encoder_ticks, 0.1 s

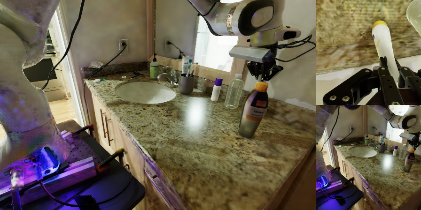R joints -40 39 11 -81 -7 140 -1, 695 -419 142, 30 -15 -94, 47 88 1, 14. Camera -17 -506 327, 66 61 -45, 68 -73 2
1597,2494,2169,1132,1969,3637,2033,14

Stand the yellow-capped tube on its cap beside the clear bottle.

1597,2487,2168,1122,1968,3639,2036,0
